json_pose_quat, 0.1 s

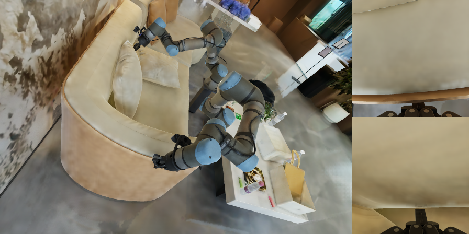R 801 98 583, 41 40 -82, 3 -90 -42, 0. L 465 872 647, 22 -20 -95, -97 -2 -22, 0. Camera 666 1246 1328, -25 -69 -68, -89 -10 44
{"right": {"position": [0.801, 0.098, 0.583], "rotation": [0.216, -0.954, 0.030, -0.207], "gripper": 0.000}, "left": {"position": [0.465, 0.872, 0.647], "rotation": [0.007, -0.698, 0.700, -0.152], "gripper": 0.000}}

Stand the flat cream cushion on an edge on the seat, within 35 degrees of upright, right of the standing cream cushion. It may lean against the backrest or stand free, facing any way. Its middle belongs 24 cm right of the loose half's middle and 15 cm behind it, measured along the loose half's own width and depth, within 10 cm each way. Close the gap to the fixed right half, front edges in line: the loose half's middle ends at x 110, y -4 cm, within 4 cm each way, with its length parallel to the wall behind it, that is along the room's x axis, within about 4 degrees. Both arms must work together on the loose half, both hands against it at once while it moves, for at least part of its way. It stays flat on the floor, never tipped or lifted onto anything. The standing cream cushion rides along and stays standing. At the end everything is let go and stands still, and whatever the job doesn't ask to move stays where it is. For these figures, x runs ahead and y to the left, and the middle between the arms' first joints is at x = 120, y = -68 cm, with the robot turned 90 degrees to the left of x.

{"right": {"position": [0.810, 0.086, 0.587], "rotation": [0.214, -0.952, 0.036, -0.215]}, "left": {"position": [0.474, 0.862, 0.650], "rotation": [0.006, -0.694, 0.702, -0.158]}}
